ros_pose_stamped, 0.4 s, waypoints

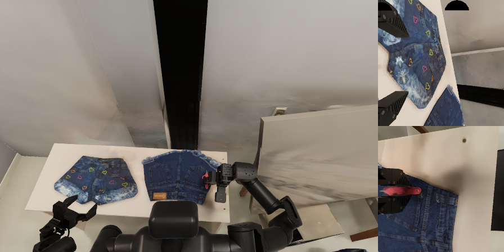R 374 -169 56, 20 21 -96, 7 97 23, 17. L 268 455 123, 77 -27 -57, -36 -93 -4, 108. Camera -81 -46 1304, 56 -1 -83, -1 -100 1
right_pose: {position: {x: 0.3743, y: -0.1686, z: 0.0562}, orientation: {x: 0.044, y: 0.988, z: 0.112, w: 0.096}}
right_gripper: {position: 0.0166}
left_pose: {position: {x: 0.2684, y: 0.4547, z: 0.1231}, orientation: {x: 0.870, y: -0.174, z: 0.456, w: 0.067}}
left_gripper: {position: 0.1078}

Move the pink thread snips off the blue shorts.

right_pose: {position: {x: 0.2746, y: -0.2392, z: 0.0423}, orientation: {x: 0.064, y: 0.993, z: 0.024, w: 0.096}}
right_gripper: {position: 0.0000}
